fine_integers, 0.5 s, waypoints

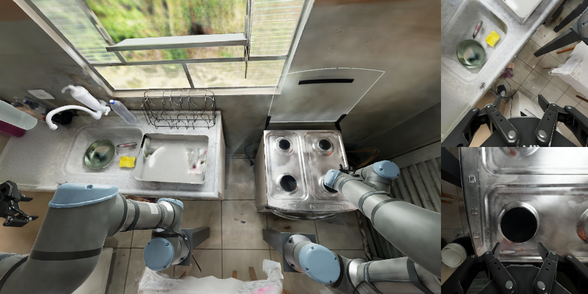R 334 -585 62, 0 0 -100, 100 0 0, 87. L 149 829 383, -1 0 -100, -77 -64 0, 88. Camera 145 -1 1083, 37 9 -93, 3 -100 -8
33412,-58494,6171,22189,22200,-41,8709,14906,82862,38261,28451,-13268,-82,8760

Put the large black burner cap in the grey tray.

33541,-57799,2709,22245,22204,-56,8760,14911,82859,38248,28452,-13262,-79,8760
